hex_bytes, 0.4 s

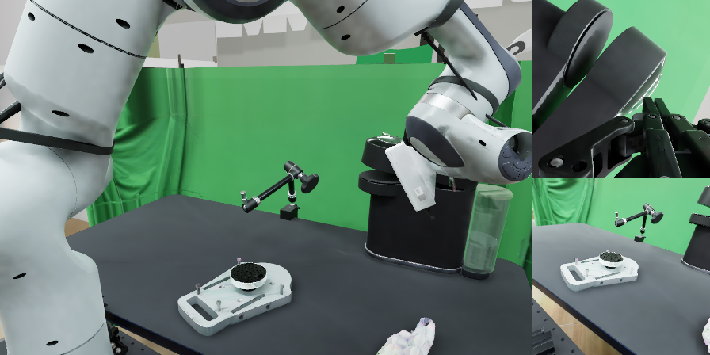R 332 164 795, -4 18 98, -48 -87 13, 1. Camera 505, 0 28 96, 100 0 0

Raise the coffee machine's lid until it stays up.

8A863A8F176A6E1B4BFF0
